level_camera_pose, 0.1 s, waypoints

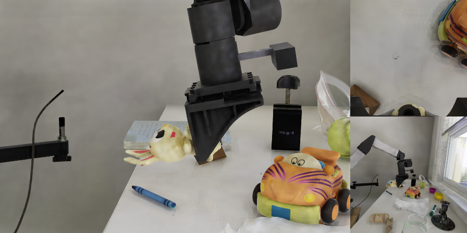R 37 198 718, 19 98 -2, -10 0 -99, 42. Camera 240, 0 21 98, 100 0 0
R509550430519598498490500401042

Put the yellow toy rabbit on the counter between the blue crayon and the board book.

R510553430519598497487500401036
